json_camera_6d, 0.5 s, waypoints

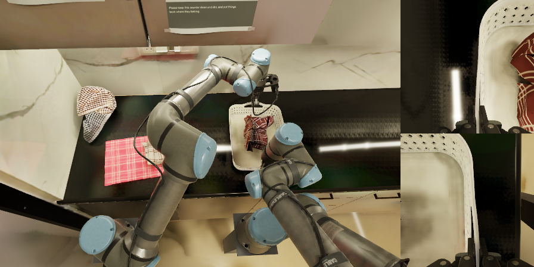R 270 147 986, -1 49 87, 1 87 -49, 6. L 267 -147 1157, 12 49 86, 1 87 -50, 6. Camera 1024, 1 -49 -87
{"right": {"position": [0.270, 0.147, 0.986], "rotation": [1.000, -0.002, 0.015, 0.009, 0.872, -0.489], "gripper": 0.006}, "left": {"position": [0.267, -0.147, 1.157], "rotation": [0.993, -0.066, -0.103, 0.006, 0.867, -0.498], "gripper": 0.006}}

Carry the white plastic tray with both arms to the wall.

{"right": {"position": [0.279, 0.140, 0.983], "rotation": [0.998, -0.053, 0.044, 0.068, 0.871, -0.486], "gripper": 0.000}, "left": {"position": [0.256, -0.156, 1.151], "rotation": [0.990, -0.120, -0.073, 0.069, 0.870, -0.488], "gripper": 0.000}}
